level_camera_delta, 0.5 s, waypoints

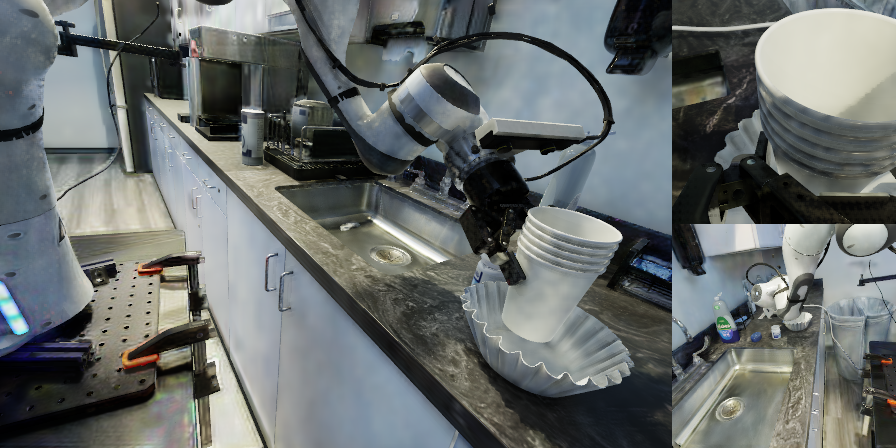R 269 183 324, 22 50 -84, -97 2 -25, 79. Camera 300, 4 40 92, 99 -11 0

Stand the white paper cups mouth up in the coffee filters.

R509529492496500499499
